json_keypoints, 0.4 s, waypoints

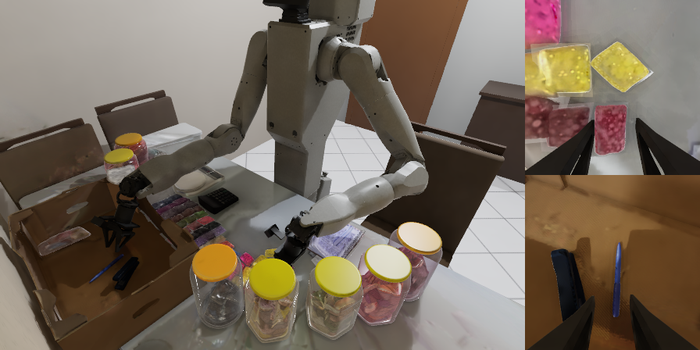R 839 -156 84, 63 13 -77, 27 -96 6, 38. L 464 284 20, -2 -27 -96, -100 1 2, 47. Camera 1000 658 828, -62 -55 -57, -67 75 0
{"right": {"points": [763.8, -171.2, 176.9, 831.0, -128.0, 82.8, 846.6, -184.0, 86.2]}, "left": {"points": [466.1, 316.5, 135.9, 430.4, 284.4, 21.0, 497.0, 283.6, 19.8]}}

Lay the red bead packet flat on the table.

{"right": {"points": [707.9, -193.0, 252.2, 777.2, -119.1, 178.2, 809.3, -184.6, 178.8]}, "left": {"points": [468.0, 321.6, 127.0, 448.9, 289.9, 11.5, 484.2, 289.9, 11.1]}}
